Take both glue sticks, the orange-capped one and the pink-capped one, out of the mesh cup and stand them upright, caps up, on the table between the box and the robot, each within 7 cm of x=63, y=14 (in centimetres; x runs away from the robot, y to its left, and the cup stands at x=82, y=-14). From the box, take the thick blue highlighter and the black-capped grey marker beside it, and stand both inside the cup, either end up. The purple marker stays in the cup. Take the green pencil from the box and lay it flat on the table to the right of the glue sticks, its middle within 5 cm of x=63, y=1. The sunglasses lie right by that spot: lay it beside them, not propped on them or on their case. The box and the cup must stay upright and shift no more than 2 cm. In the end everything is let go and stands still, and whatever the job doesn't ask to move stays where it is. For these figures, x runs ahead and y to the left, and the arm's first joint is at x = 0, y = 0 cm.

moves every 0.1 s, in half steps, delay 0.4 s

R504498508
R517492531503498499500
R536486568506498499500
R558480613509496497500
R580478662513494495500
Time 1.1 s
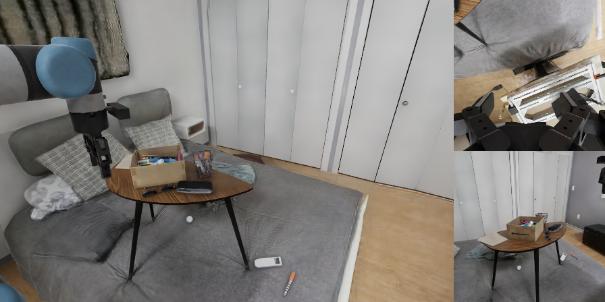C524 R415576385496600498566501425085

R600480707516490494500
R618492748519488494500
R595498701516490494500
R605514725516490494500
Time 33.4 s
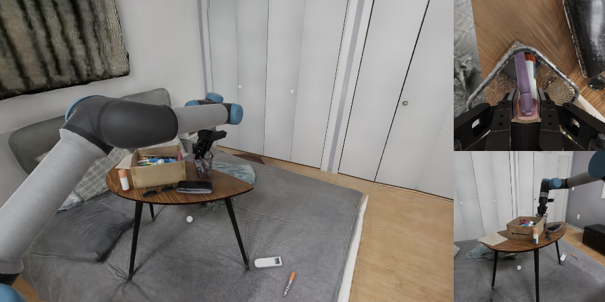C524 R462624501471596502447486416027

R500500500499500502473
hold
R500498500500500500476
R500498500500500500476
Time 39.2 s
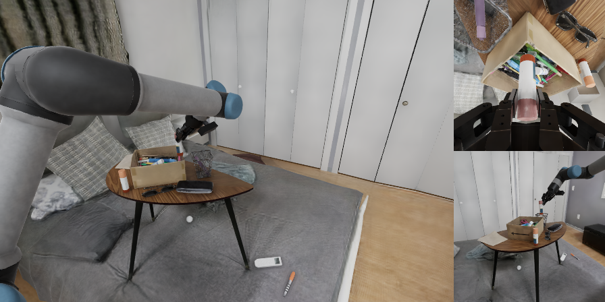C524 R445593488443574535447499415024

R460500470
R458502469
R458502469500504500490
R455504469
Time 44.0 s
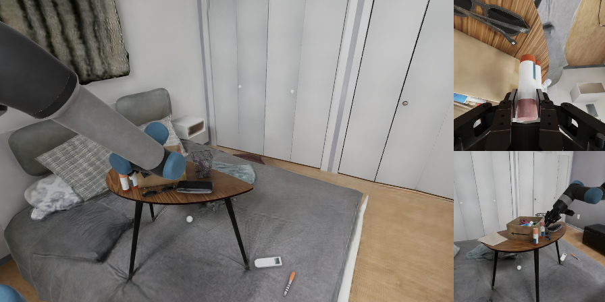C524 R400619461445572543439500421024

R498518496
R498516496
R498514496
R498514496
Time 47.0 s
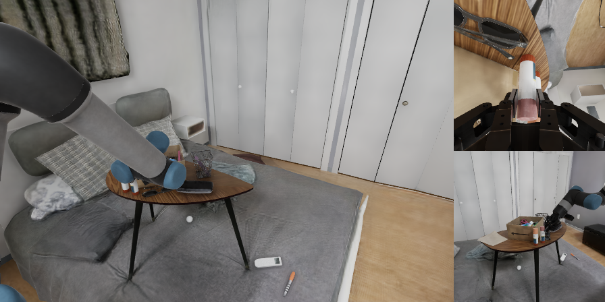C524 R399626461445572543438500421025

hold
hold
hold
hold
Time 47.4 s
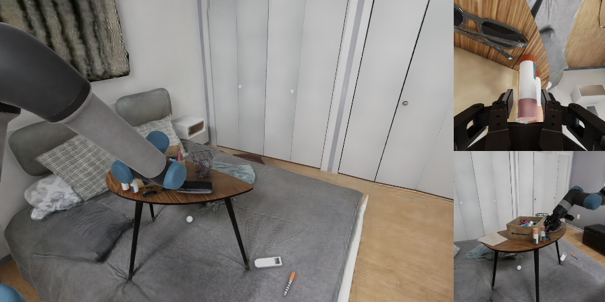C524 R399626461445572543438500421037

hold
R504488498
R507476493
R511466491
R513466492
R512460494
R512456494502498497500
R509452494501496496500
R511448495500496493500
R509458497502496494500
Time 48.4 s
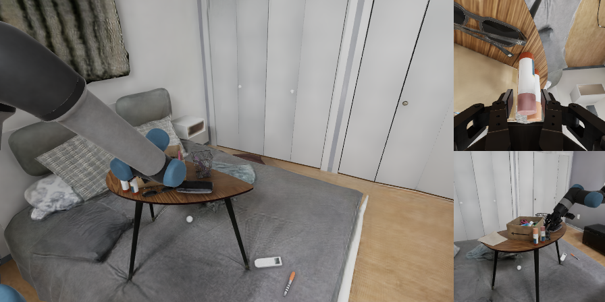C524 R400623460445572542438499421037

R509460494500490483500
R507462493498484472500
R507462490494478462500
R505462489493474454500
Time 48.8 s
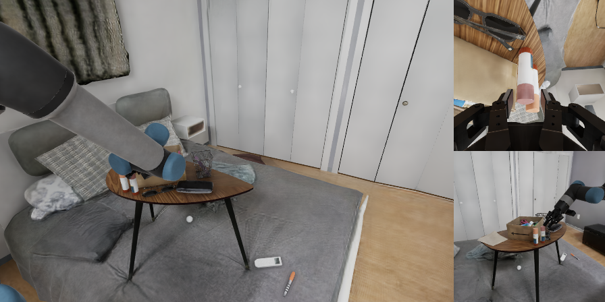C524 R401618459445573542439499421037

R506460487492472451500
R505460486492470448500
R505460486492470448500
R505460486490470447500
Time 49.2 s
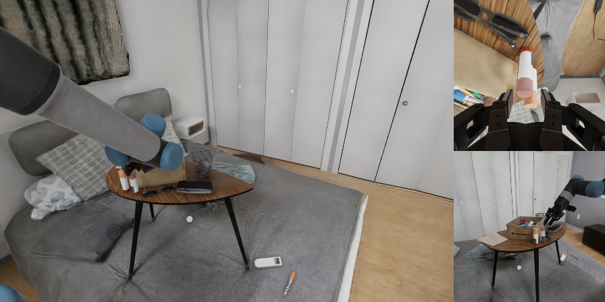C524 R401615458450578538443504418037

R506460487492470448500
R506460487491470450500
R505464489492474458500
R504468491495478465500
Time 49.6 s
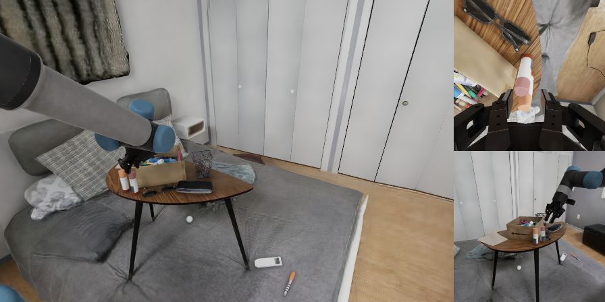C524 R402611456464589529455510411037

R503476495497486476500
R502482497499490484500
R502488501501494491500
R502490501501496496500
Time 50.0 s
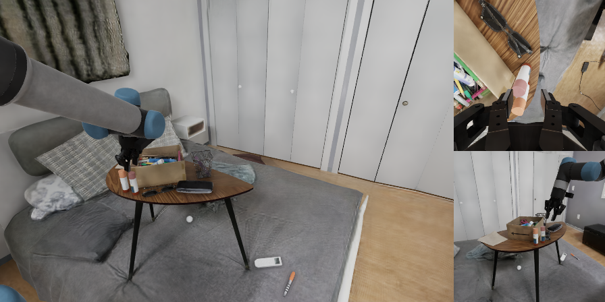C524 R402607454479595522468514406037

R501492503
R501492503
R501492503
R501494503
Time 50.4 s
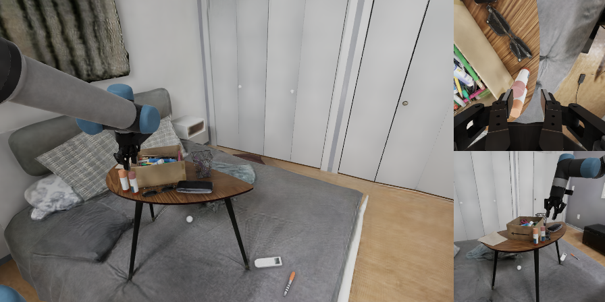C524 R403606453486597519473515405037

R502496501
hold
hold
R503502507499500497500
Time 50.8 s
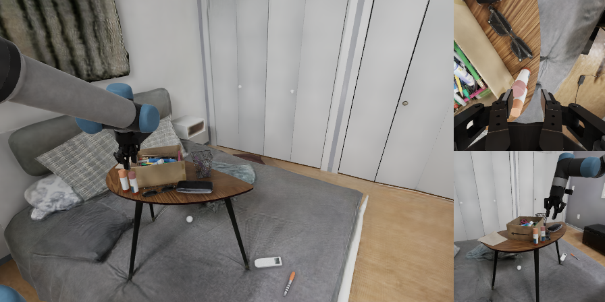C524 R403605453486597520474516405037

R510508531496494488500
R519516564494486474500
R527526606489476456500
R528534643485466441500
R524540674484458428500
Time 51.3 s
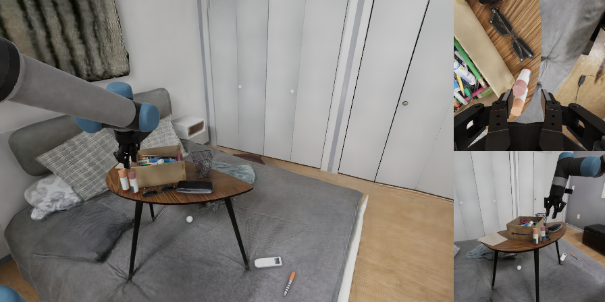C524 R403605454487597520475516405037

R512544695482454420500
R496546701483452415500
R477546696482452417500
R464542676483456423500
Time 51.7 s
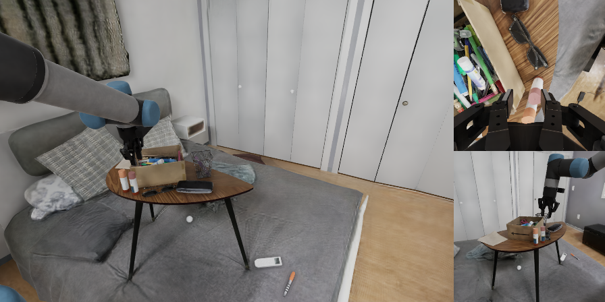C524 R406606465501599516486516402037

R455538646486462432500
R460530608489472449500
R470524569494482467500
R480518540496490481500
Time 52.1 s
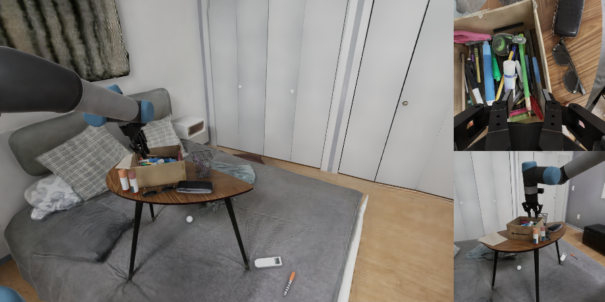C524 R407611488531594512510510401037

R489516519497494491500
R494512508
R498512503
R497512501
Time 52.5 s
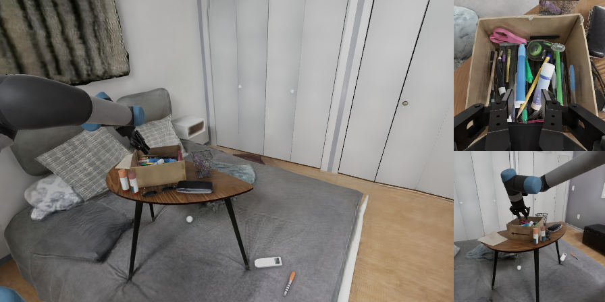C524 R402613503550585514524502403037

R498510499
R498508499
R500504500
hold
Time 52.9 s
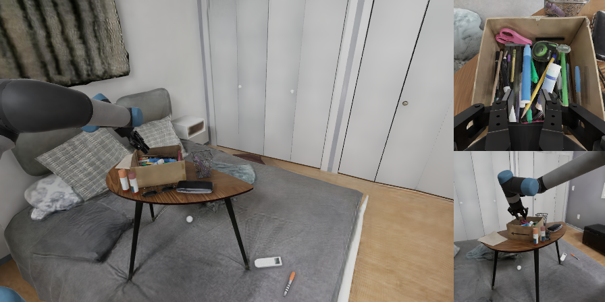C524 R401614505553584514526500403037

hold
hold
hold
R506506502502502501488
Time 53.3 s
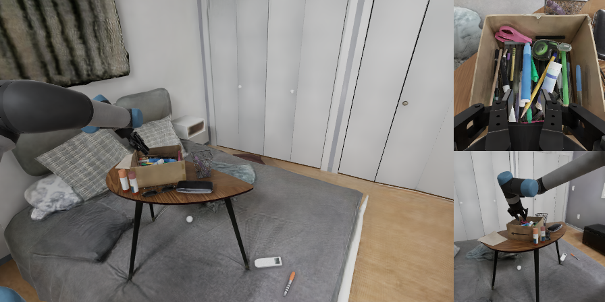C524 R401615505553584514526500403037

R509512504502502501488
R511518505502504501488
R514524507
R515526506500504500495
R515524506
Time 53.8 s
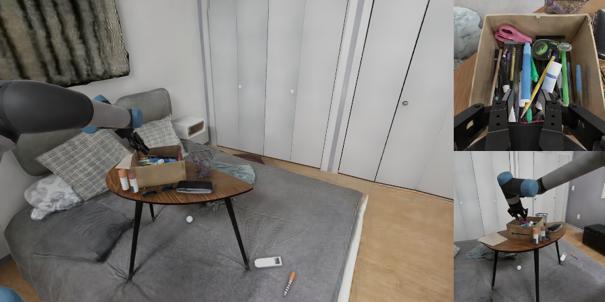C524 R401615505553584514526500403037

R514520505
R514518505502504501500
R511516505
R511516505
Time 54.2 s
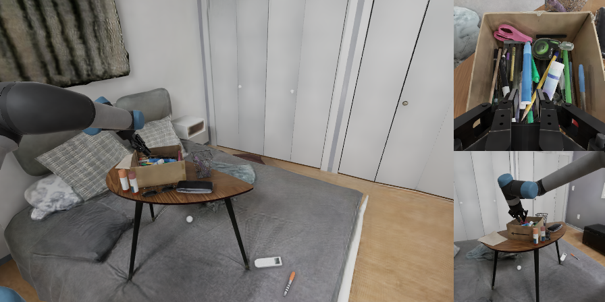C524 R402618505553584513525500403025

R509516504
R508514503
R508514503
R509512501
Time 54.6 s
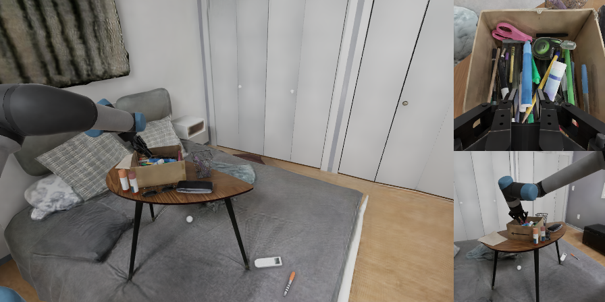C524 R403620506553584513524500403025

R507512500
R507512500
R507512500
R507514500
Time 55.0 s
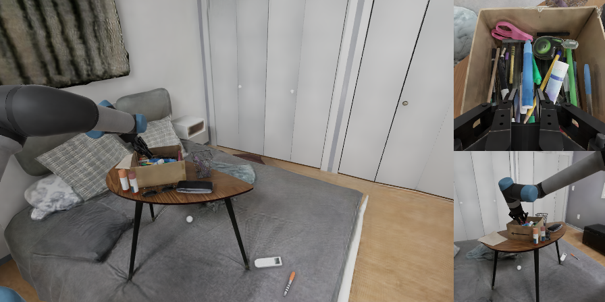C524 R404621506553584513524500403025

R506514499
R506514499
R506514499
R507512497
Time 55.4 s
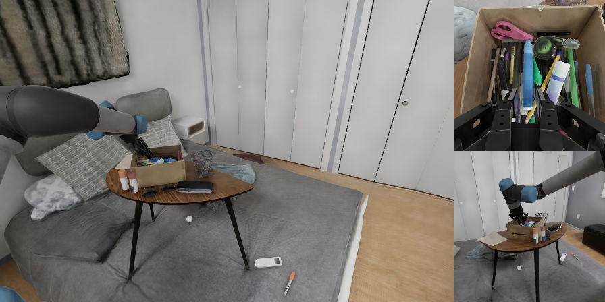C524 R404622507553584513524500403025

R507512497
R507512497
R506512499
R506512499
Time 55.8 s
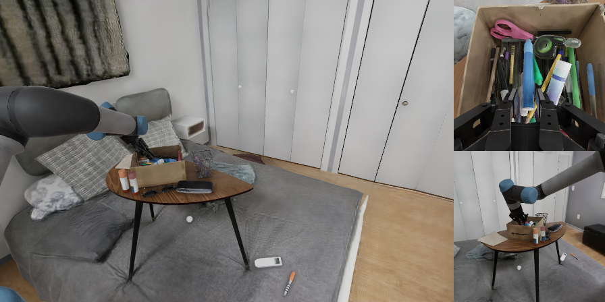C524 R404623507553584513524500403025

R506510499
R506508499
R504506498
R504506498
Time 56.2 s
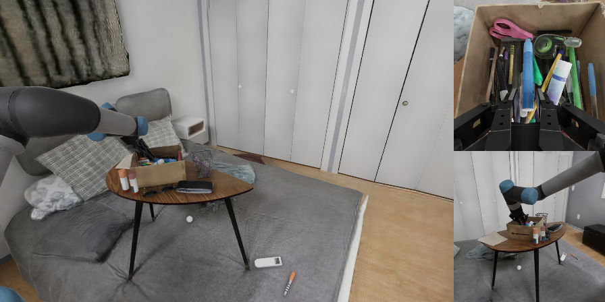C524 R405624507553584513523501403025

R504504498
R504504498
hold
hold
hold
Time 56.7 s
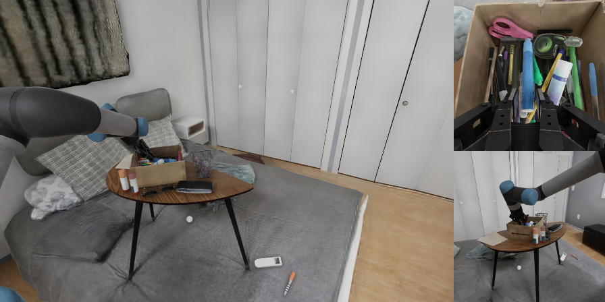C524 R405625507553584513523500403025

R499498502500500500475
R499498502500500500475
R499498502500500500475
hold
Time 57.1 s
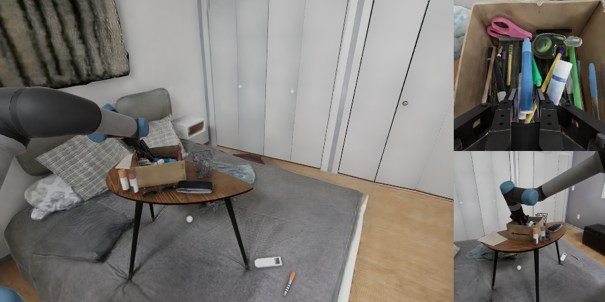C524 R406625506553584513523500403025

R499498502500500500484
R497500501500500500489
R497500501500500500489
R498500499500500500489
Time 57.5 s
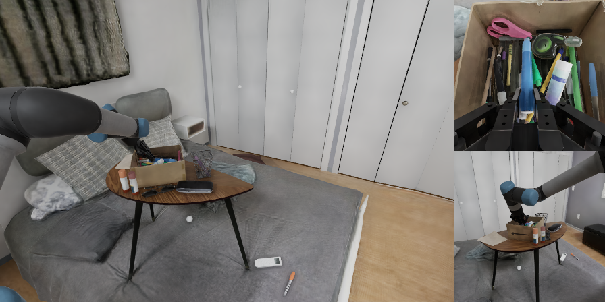C524 R406625506553584513523500403014

R498500499
R498500499
hold
R500500500
R500500500
R500500500
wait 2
R500488500
R500476500
R500464500
R500458500
R500450500
R502446501
R502442501501500503490
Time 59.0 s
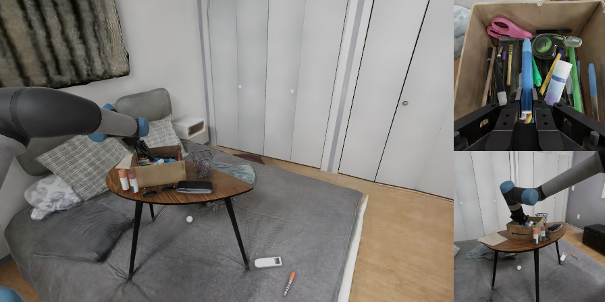C524 R406625506553584512523500403011

R503440502
R503446502
R512446501501502506490
R517448500500502510490
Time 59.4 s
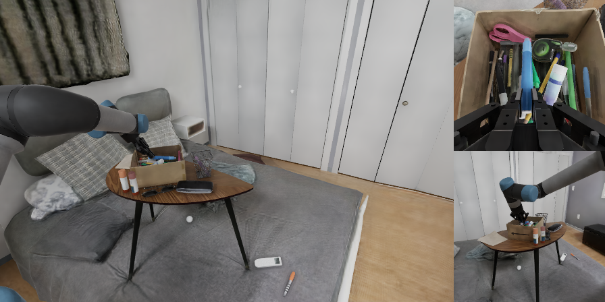C524 R405621506552584512523499403011

R523448499501504513490
R524450497501504513490
R529450496500504517490
R532452495501504520490
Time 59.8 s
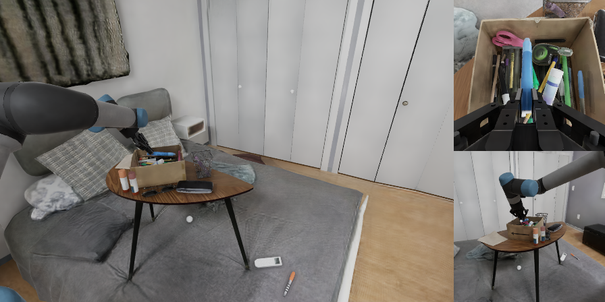C524 R405616506551585512523500403011

R536454493500504522490
R538454494500504522490
R539454493500504522490
R541454494501506523490
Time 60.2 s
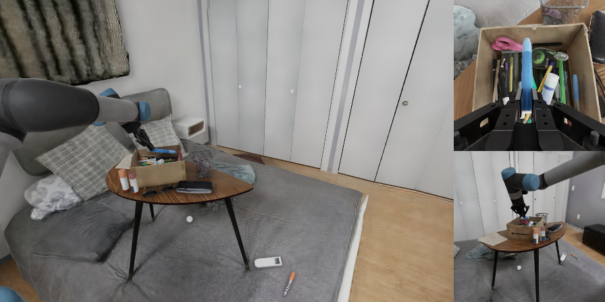C524 R407611506547588511521501402011

R541454494500506524490
R541456494500506524490
R539456493500506524490
R539456493500504524490
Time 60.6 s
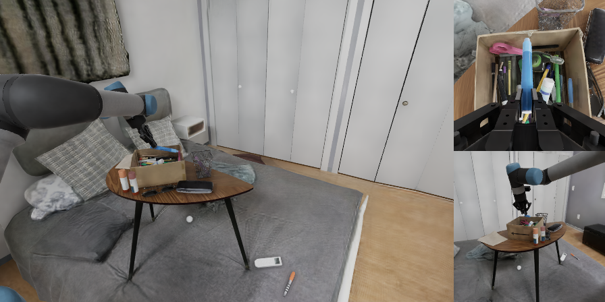C524 R411607505539592510520502402011

R533460494501504520490
R536460493501504520490
R536462493500504522490
R539460493500504522490
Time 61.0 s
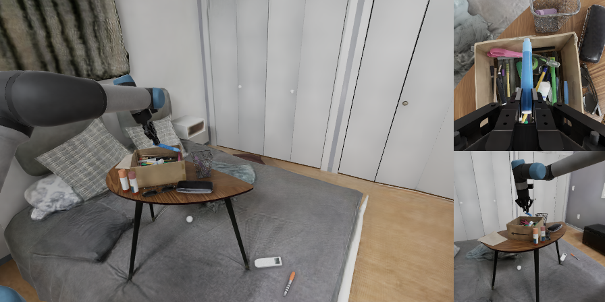C524 R415603504529595508517503401011

R542460492500506524490
R542460492500506524490
R543462491499506526490
R543462491499506526490
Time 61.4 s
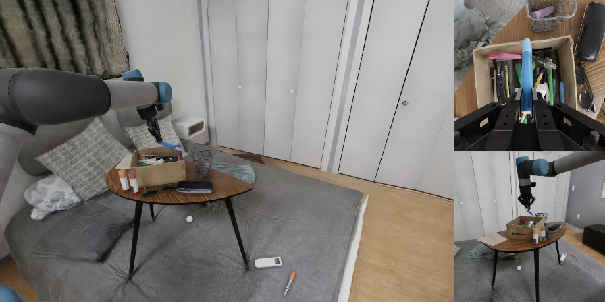C524 R419600503521598507514504401011

R546464490501506527490
R546464490501506527490
R542468492500506524490
R542468492500506524490
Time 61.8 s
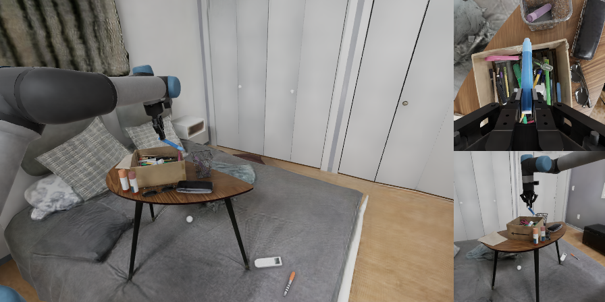C524 R423597502511599506511505401011

R543470491499506526490
R544474492500506529490
R547478491500506529490
R539482493500504524490
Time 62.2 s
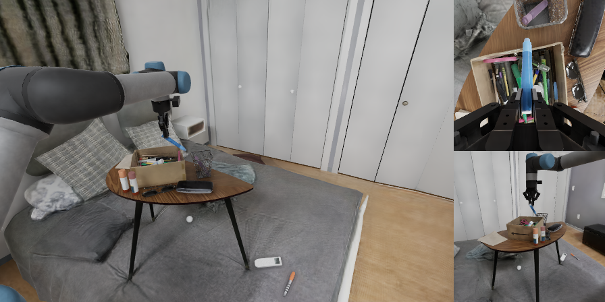C524 R428593501500600506508506400011

R540486491500504524490
R543486491499504526490
R546488490498506528490
R548488490498506530490
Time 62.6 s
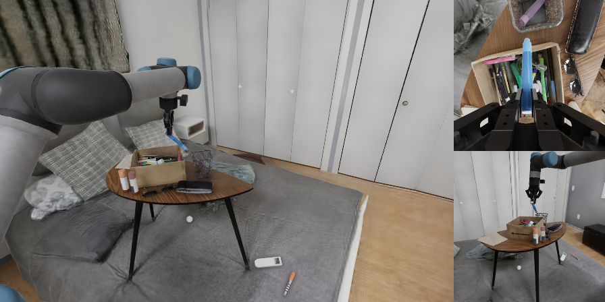C524 R432590500489599505505506400011

R539490493499506523490
R539492493499506523490
R539492493500506522490
R539494493499506523490
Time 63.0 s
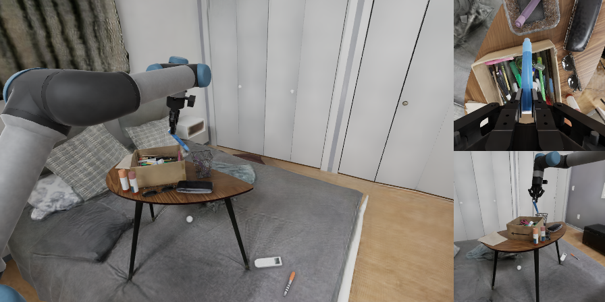C524 R436589499478597505502506400011

R540494491499504523490
R539494493499504523490
R532496493499504519490
R531496494500504517490
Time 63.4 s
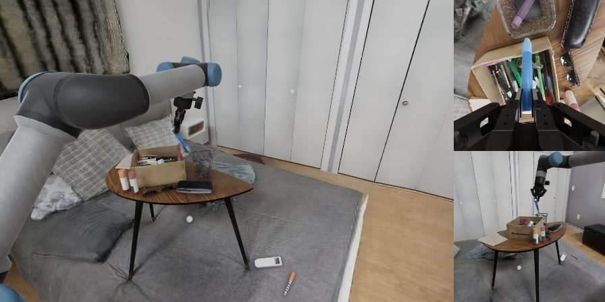C524 R441588498469595505499505400011

R528496495501504516490
R528498495500504514490
R527498496500502514490
R525498495501502513490
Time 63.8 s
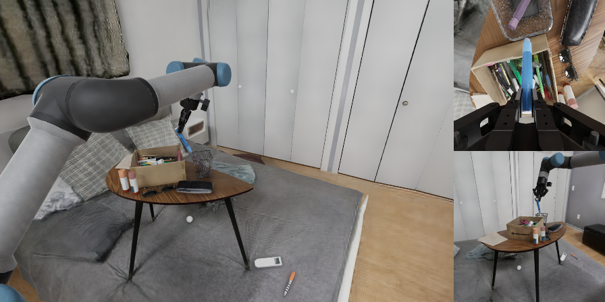C524 R444587497460592505497504400011

R522498496501502513490
R522498496499502512490
R519498496500502510490
R519498496500502510490
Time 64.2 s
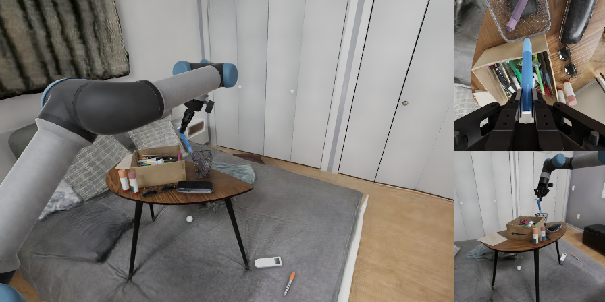C524 R447587496454589506495504400011

R519498496500502507490
R517498497500502507490
R517498497500502507490
R514498497501502506490
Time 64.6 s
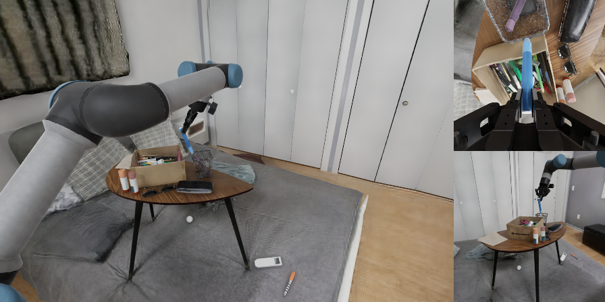C524 R449587496450587506494503400011

R514498497501502506490
R514498497
R514498497501502506490
R514498497501500506490
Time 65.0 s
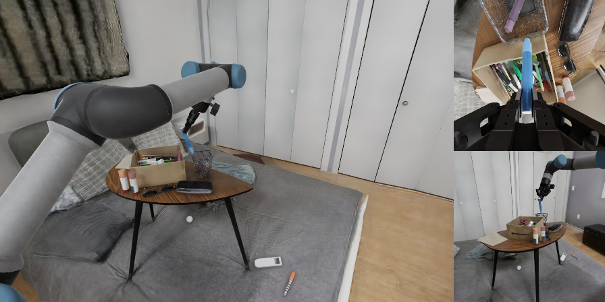C524 R450587496448585506493503400011

R514498497500500507490
R514498497500500507490
R514498497501502506490
R516498499501502506490
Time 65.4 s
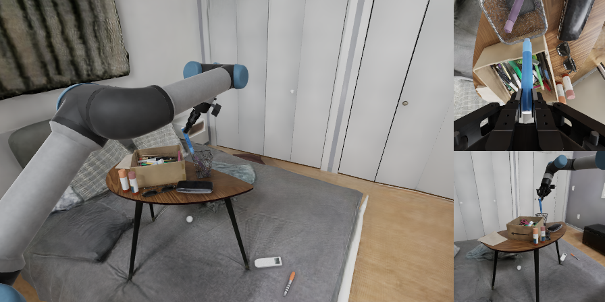C524 R451587495446584506492503400011

R513498499
R510500500
R508500498
R507500500
